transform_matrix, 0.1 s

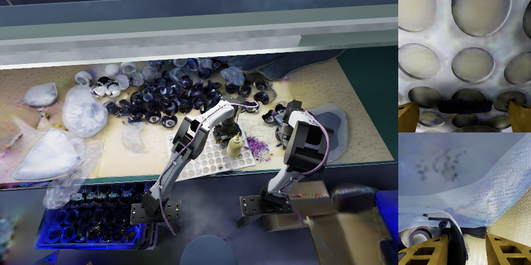R 267 -381 37, 1 -25 -97, -100 -8 1, 28. L 315 -105 20, -14 -3 -99, 23 -97 0, 71. Camera -160 41 921, 50 -1 -86, -6 -100 -2
right matrix: 0.083 -0.996 0.014 0.267 -0.964 -0.084 -0.254 -0.381 0.254 0.008 -0.967 0.037; gripper: 0.028
left matrix: 0.963 0.227 -0.143 0.315 0.225 -0.974 -0.032 -0.105 -0.146 -0.001 -0.989 0.020; gripper: 0.071

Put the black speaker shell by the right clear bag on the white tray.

left matrix: 0.962 0.229 -0.149 0.314 0.228 -0.973 -0.020 -0.104 -0.149 -0.014 -0.989 0.023; gripper: 0.070
